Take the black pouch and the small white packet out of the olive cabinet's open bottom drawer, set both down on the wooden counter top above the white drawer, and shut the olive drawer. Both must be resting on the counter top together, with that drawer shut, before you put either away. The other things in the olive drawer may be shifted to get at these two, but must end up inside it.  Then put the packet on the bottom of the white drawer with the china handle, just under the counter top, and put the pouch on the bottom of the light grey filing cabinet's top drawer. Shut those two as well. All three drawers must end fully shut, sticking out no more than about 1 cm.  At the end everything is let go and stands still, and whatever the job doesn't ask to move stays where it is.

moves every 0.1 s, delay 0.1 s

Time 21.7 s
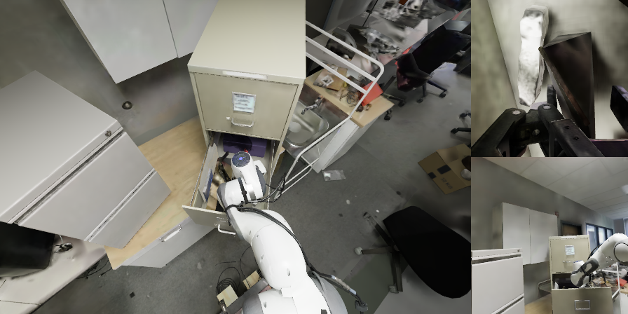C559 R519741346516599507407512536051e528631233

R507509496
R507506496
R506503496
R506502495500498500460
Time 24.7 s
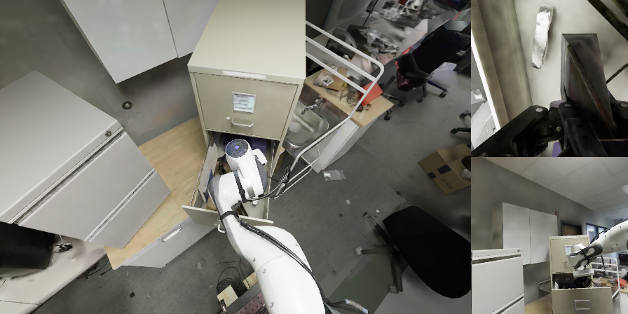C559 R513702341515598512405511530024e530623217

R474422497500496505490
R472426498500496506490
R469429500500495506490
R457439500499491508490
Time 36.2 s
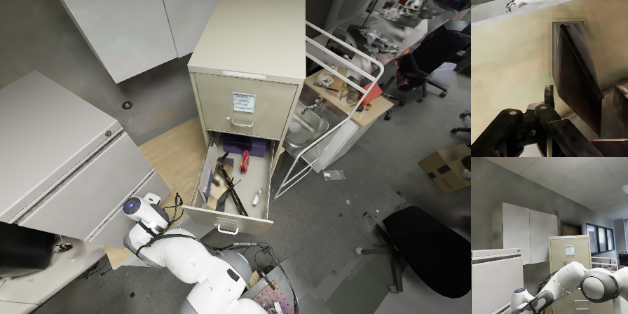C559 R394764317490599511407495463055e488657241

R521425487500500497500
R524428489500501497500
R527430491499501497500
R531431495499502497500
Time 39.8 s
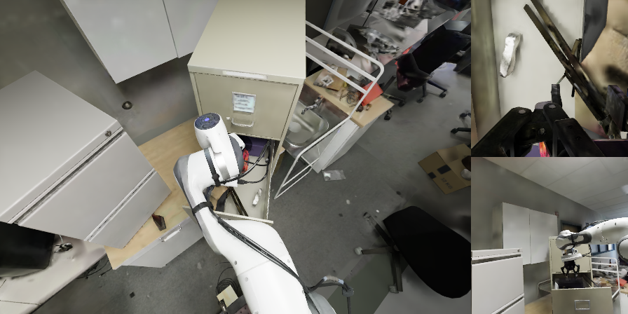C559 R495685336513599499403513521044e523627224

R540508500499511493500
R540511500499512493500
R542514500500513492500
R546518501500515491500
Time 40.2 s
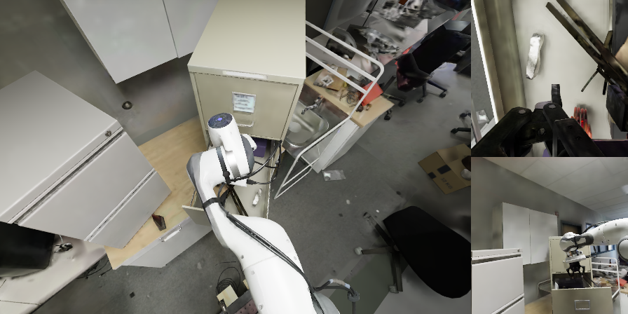C559 R506689337517598496407518531044e525627225

R538528501499512491500
R528537503499509491500
R519545504499507491500
R512538505499505492500
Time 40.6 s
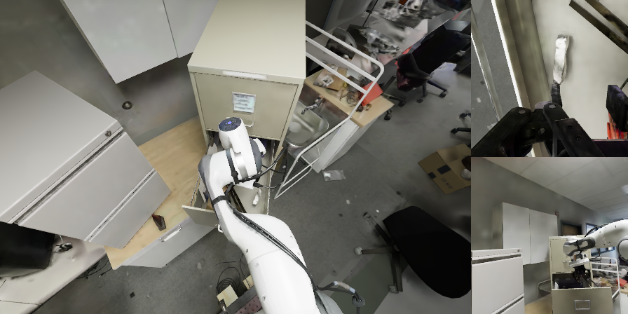C559 R515698336522597491411524538044e526627226

R511539506499504493500
R511540507499504492500
R512544508499504492500
R511534508500503493500
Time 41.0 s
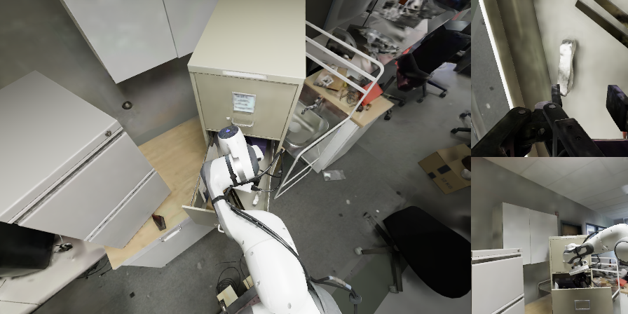C559 R517712336526596487413529539044e525629229

R512536508500503493500
R513536508500503493500
R513537507500503493500
R512530507500503493500
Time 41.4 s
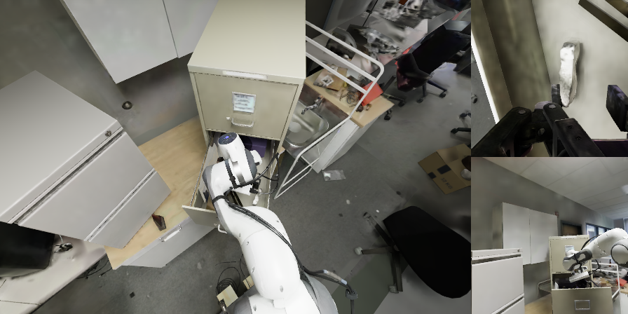C559 R518722337529594484414533540044e523632233

R512527507501502494500
R511522507501502494500
R511519507502502494500
R510517507502502495500
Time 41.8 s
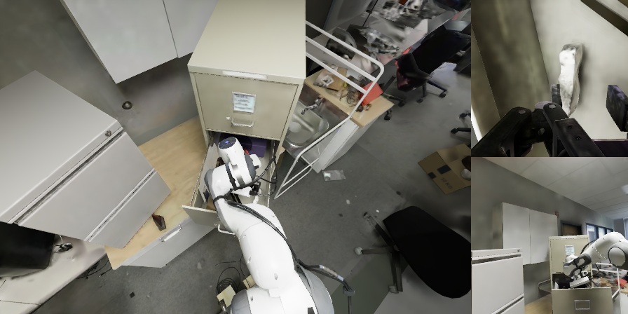C559 R520729337531593482415535540044e523633235

R509514507502502495500
R509512507502502495500
R509511507502501495500
R509511507502501495500
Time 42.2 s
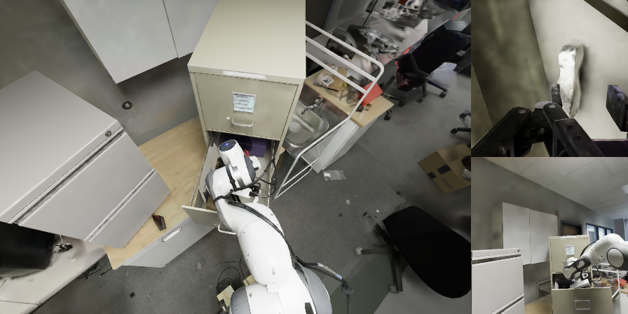C559 R520732337532593482416536540044e522634237

R509511506502501495500
R509509506502502495500
R508507506502502496500
R508504507502501496500
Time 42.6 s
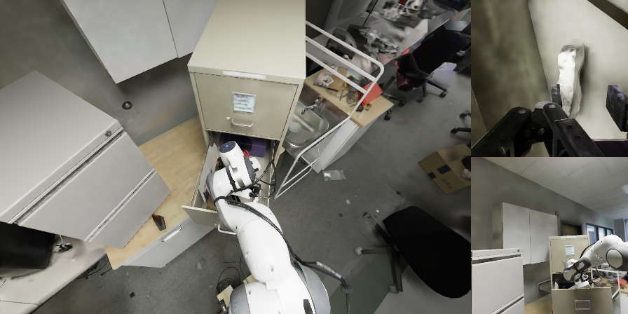C559 R521735337532593482416537540044e522635237

R507502507502501496500
R507501506502501496500
R507501506502501496500
R507501506502501496500
R505502506502501497500
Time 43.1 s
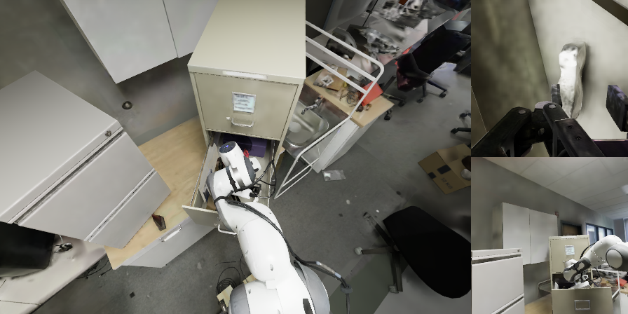C559 R522735338534592482417538540044e522635238

R503502504
R501501503
hold
R499499501
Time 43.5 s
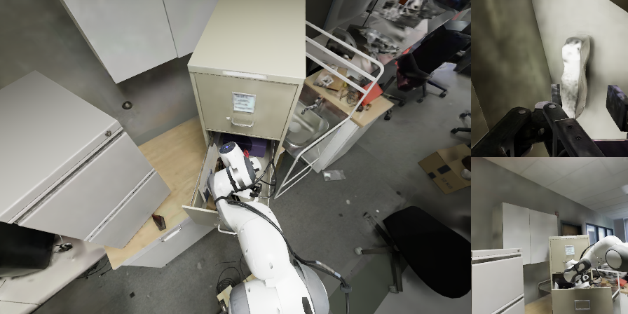C559 R523736338535592483418539542044e522635238

R498498501
R499498501
hold
hold
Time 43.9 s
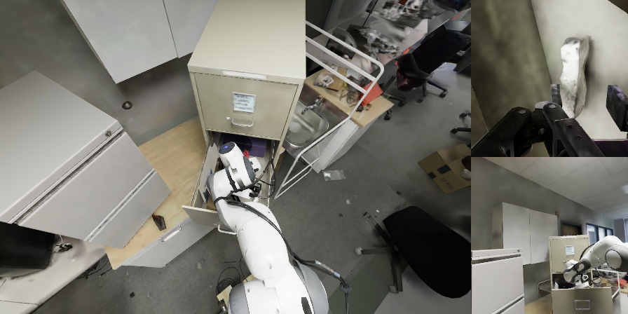C559 R523735339535592484418539542044e521635238

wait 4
R505513497
R509523495
R510524494
R511527493
R510525493
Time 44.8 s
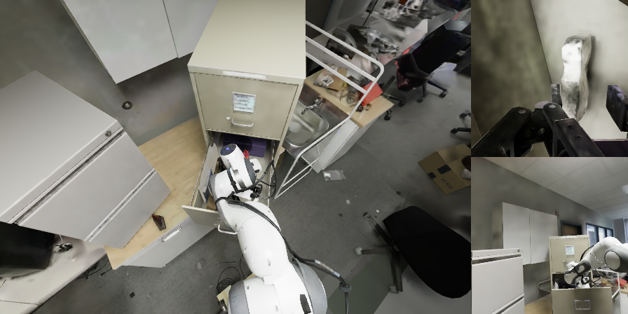C559 R525742338536592483418540541044e521636239

R509522493
R508518493
R507515494
R506513494
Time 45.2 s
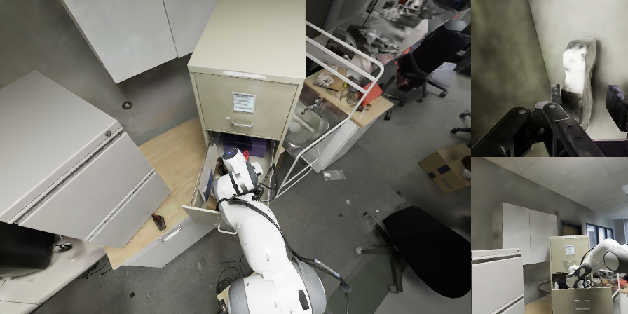C559 R527746337536592482418540541044e521637240

R506512494
R506512495
R506512495
R506513495
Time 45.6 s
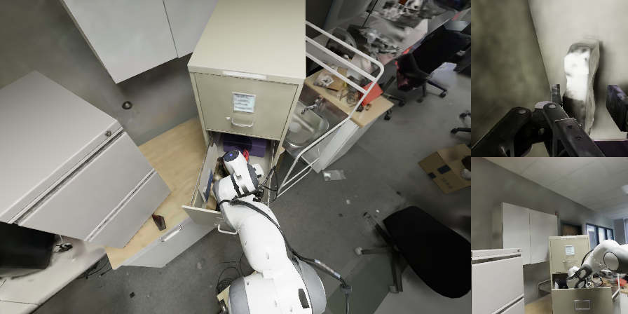C559 R528749337536592483418540541044e521637241

R505511495
R504508495
R503505496
R503503496501500501460
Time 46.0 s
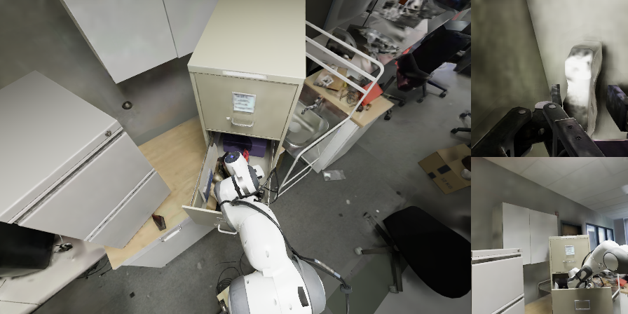C559 R528751336536592482418540541044e522637241

R503503496501500501460
R503503496501500501460
R502502496501501500468
R501501495500501500475
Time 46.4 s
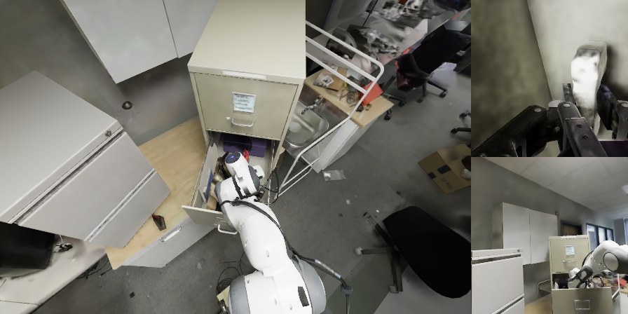C559 R529751337536592483418539541026e522637241

R500501495500500500475
R500501496500500501475
R499501496
R499501497
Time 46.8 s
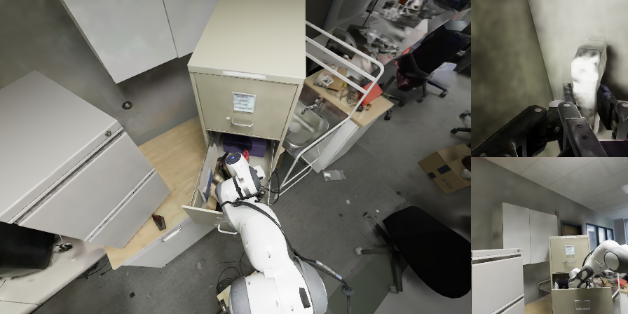C559 R529751336535592484418539542025e522637240

R499501498
R499501499
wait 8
R494487503
R489474505
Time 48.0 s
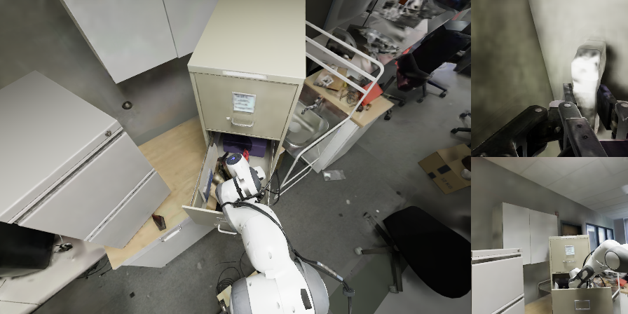C559 R529751336535592484418539542024e523636239

R483459508
R480447510499500500480
R479432510501500502486
R478422508502499504486
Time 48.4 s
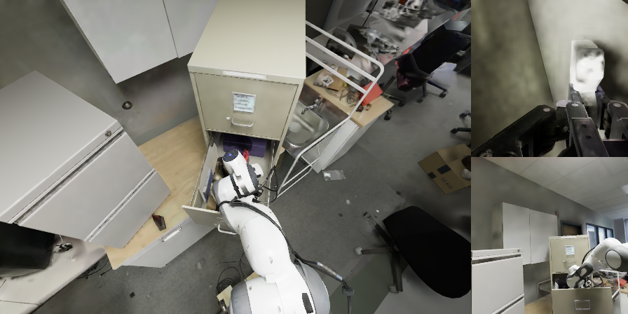C559 R525741337535592484417538541015e523635237

R483439505502500504486
R489459502500499503490
R494479501
R496490501498499502490
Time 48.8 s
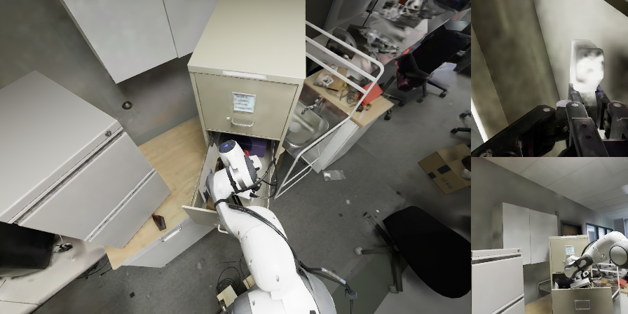C559 R522727338533594488417535543015e523632233

R496494502497499502490
R496494502497499502490
R497493503
R498494505
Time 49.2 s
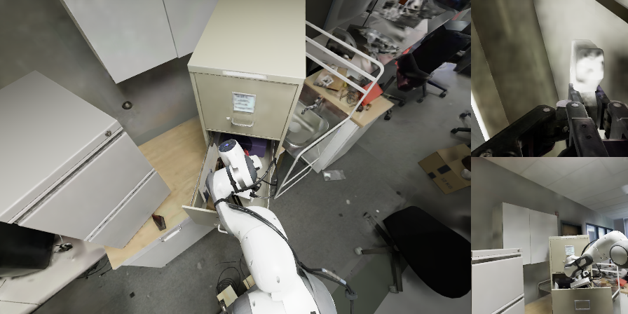C559 R521727337532594486416535542015e523632233

R499497505
R499500503
R500501502
R500501500
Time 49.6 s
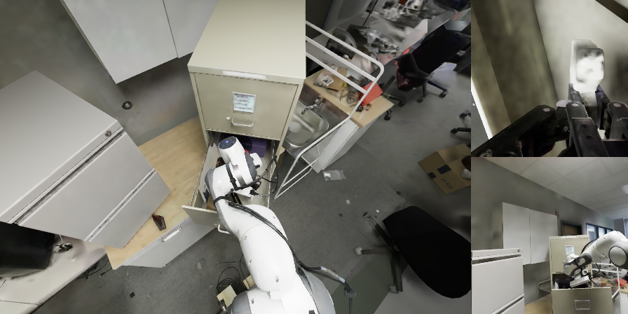C559 R520726339532594486416535542015e523632234

hold
hold
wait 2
R496479498503499502490
R491459498505498505490
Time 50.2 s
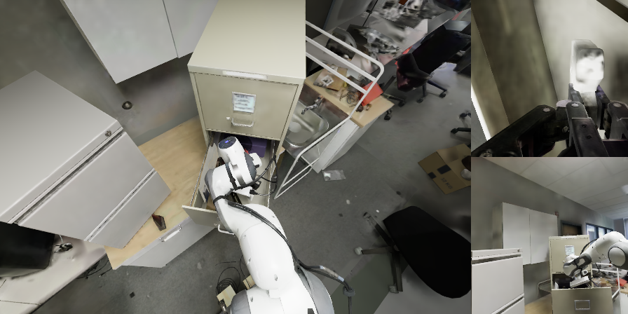C559 R520724339531594486416534542015e523632233

R487441496506497507490
R484431493507496509490
R480426492508495509490
R477426491508495510490
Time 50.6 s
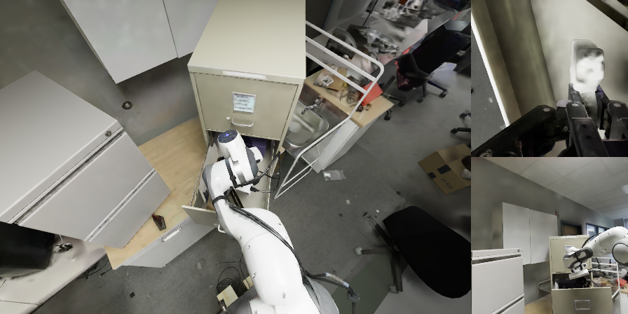C559 R516708340525597493412525541015e525629228

R474432491508496509490
R473439492507496508490
R464450491506498506490
R455459491504499506490
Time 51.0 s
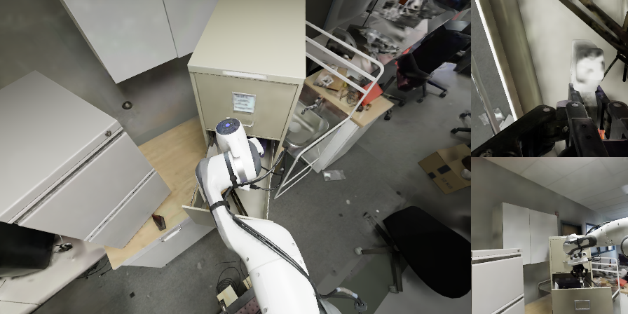C559 R506685337515599502409513538015e526625221

R451469492503501504490
R451476493503502504490
R456481495503503503490
R457485497503504503490
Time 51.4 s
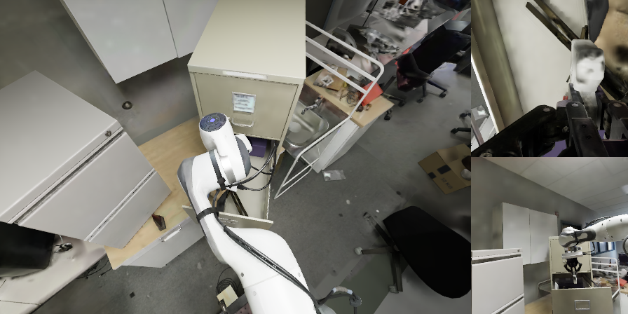C559 R493678335511599505408508537015e525625219

R457486498503504502490
R457488499502504502490
R455491500502504502490
R453493500502504502490
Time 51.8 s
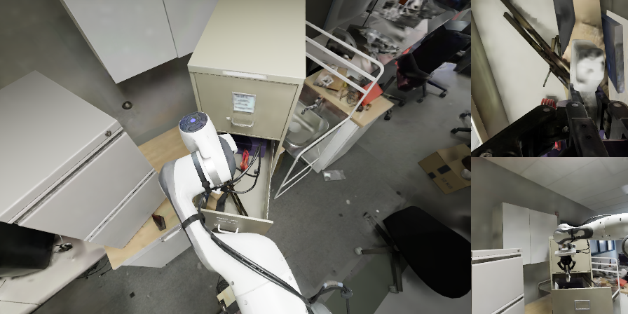C559 R478673333508599508408505538015e521626220

R455495501502504502490
R453499501502504502490
R452501501501504502490
R454503502501504502490
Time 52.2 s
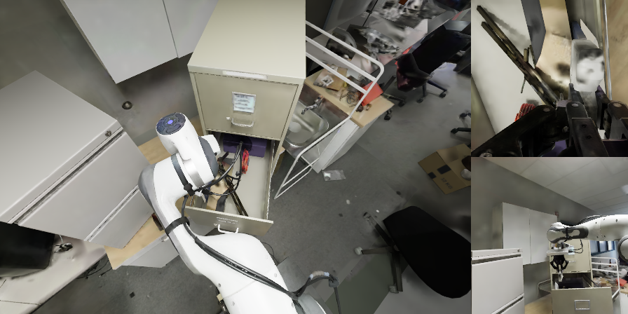C559 R464672332507599509408503539015e517628223

R454508502501504502490
R454511503501504502490
R456513503501504502490
R456518504502503502490
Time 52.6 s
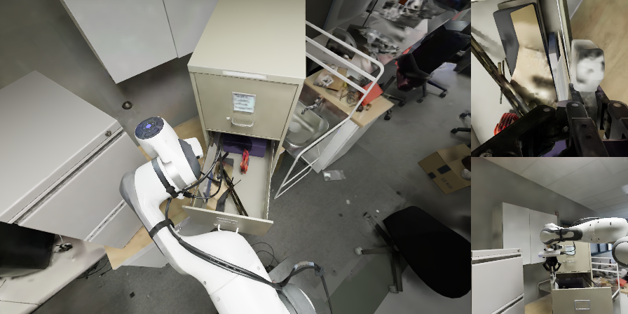C559 R451676331506599509408502539015e512631226

R457522505502503502490
R459523507502503503490
R461527508503504503490
R462531509503504503490
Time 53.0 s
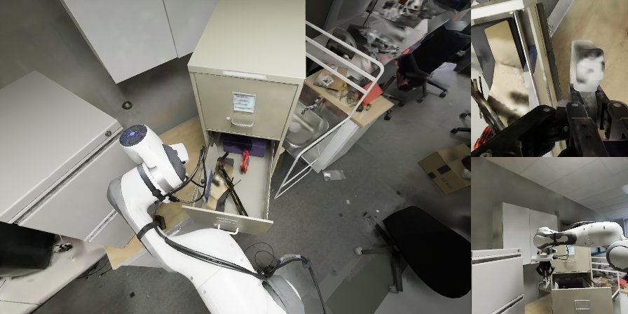C559 R440683330505599509408501539015e508634229

R465532509503503502490
R468536508502503502490
R470538508502503502490
R473537509502503502490
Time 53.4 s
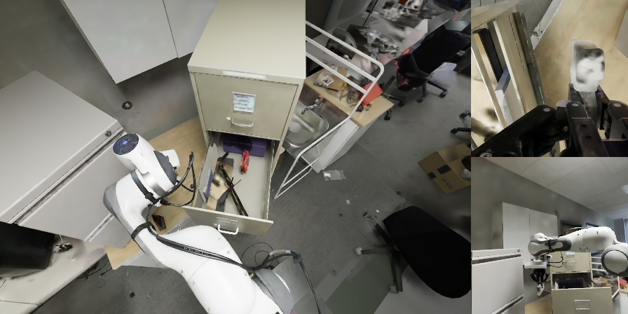C559 R432692331504600509408500539015e504637232

R475540508502503502490
R477543507502503501490
R480542506502503501490
R482545505502502501490
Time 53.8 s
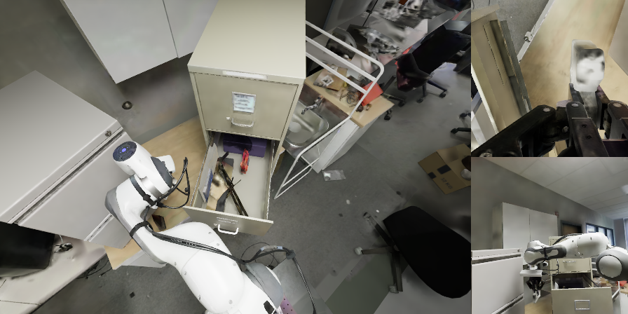C559 R425706333504600508408500540015e500641235

R484546505502502501490
R486544505502502501490
R488546505
R489547505502502500490
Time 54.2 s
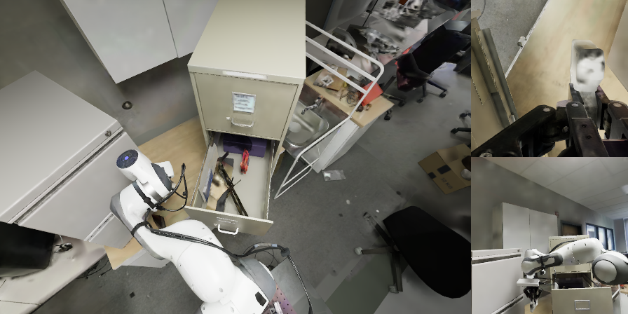C559 R421718334504600508408500539015e498645237

R491546504
R492547504501502500490
R493547504
R493545505
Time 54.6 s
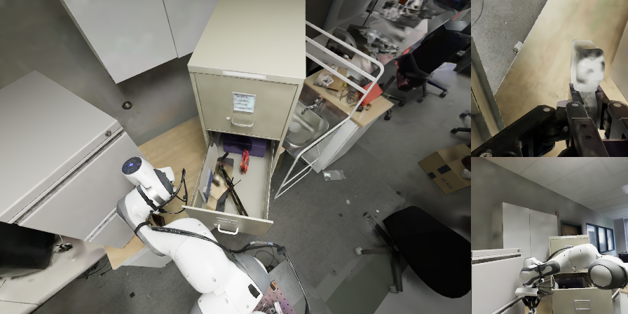C559 R419732334504600506408501539015e495649240

R494547505501502500490
R495548504501501499490
R495546504
R495547505501501499490
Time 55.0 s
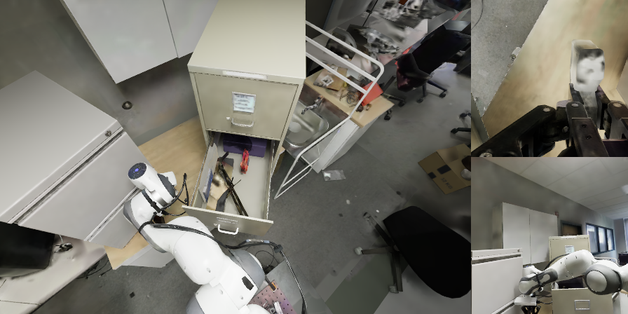C559 R418746335505600505408503539015e492654243

R495547506
R496546507501501499490
R496547508501501499490
R496547509501501499490
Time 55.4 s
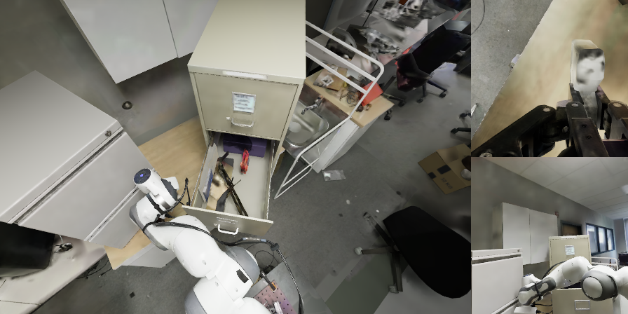C559 R418760334507600502408506538015e490661246

R496541509501500499490
R496539510
R496536510
R496526510502500500490
